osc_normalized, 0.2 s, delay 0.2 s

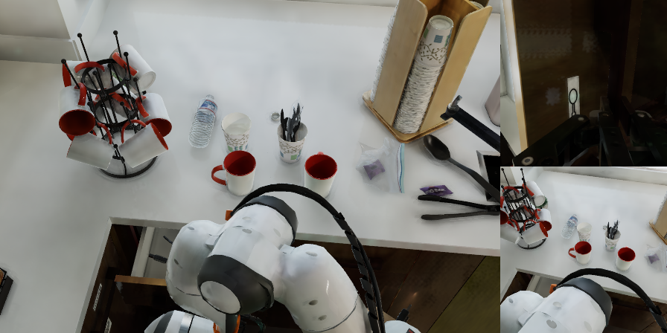R 475 -2 -118, 42 -64 -65, -35 54 -76, 14. Camera 19 321 1245, 37 -47 -80, -78 -62 0

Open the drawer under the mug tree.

[0.002, -0.001, 0.000, 0.000, 0.000, 0.000, 0.93]
